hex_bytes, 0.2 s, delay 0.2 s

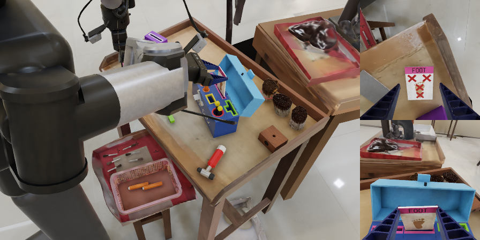R 129 690 731, 91 33 25, 31 -12 -95, 55. L -218 804 937, -5 100 -1, -22 0 98, 65. Camera 853, 0 79 62, 100 0 0

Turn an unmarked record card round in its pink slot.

7E97F98068037F67FDDBA8008008008008008005E1
